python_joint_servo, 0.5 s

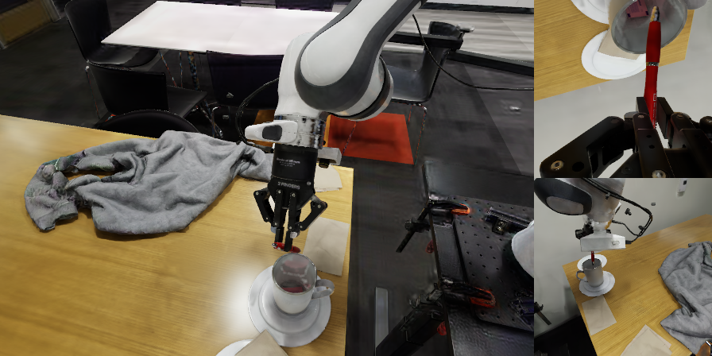R joints -56 34 56 -131 24 145 -100, 516 129 233, -2 65 -76, -96 19 19, 15. Camera 477 406 696, 16 -67 -73, -97 -23 -1
arm.servo_j([-0.973, 0.585, 0.978, -2.292, 0.417, 2.531, -1.740])
arm.gripper.move(0.015)

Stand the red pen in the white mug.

arm.servo_j([-1.095, 0.796, 1.068, -2.369, 0.494, 2.686, -2.122])
arm.gripper.move(0.000)
